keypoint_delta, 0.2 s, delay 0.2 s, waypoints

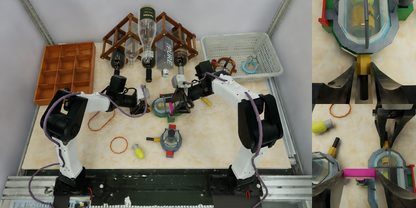R 33 830 447, -91 37 -16, -16 4 99, 46. L -74 936 497, 87 48 10, 11 0 -99, 20. Camera 957, -3 87 48, 100 4 0

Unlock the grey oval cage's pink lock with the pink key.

R499487500491498548505492458 L498505499497503519501503479
